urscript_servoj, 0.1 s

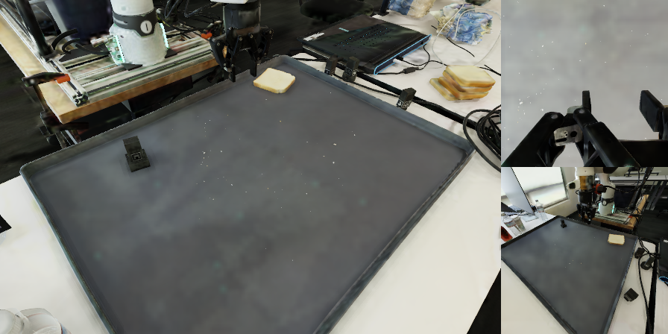R joints 11 -5 -6 -154 -2 152 20, 419 41 119, 2 0 -100, 21 98 1, 52. Camera 893 -380 466, -50 48 -72, 67 74 3
servoj([0.1917, -0.0869, -0.1008, -2.6856, -0.0419, 2.6537, 0.3478])
rq_move(104)

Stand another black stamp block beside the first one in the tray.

servoj([0.2320, -0.0359, -0.0499, -2.6183, -0.0464, 2.6149, 0.4365])
rq_move(106)
